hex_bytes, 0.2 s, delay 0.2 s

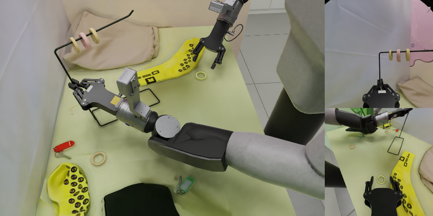R 133 576 709, -45 64 -63, -81 0 59, 61. L -230 471 495, -89 -22 41, 44 -14 89, 4. Camera 635, -1 75 66, 100 1 0

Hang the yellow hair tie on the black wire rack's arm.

80080080080080080021580F7FE7FE8017FC7FD5DB
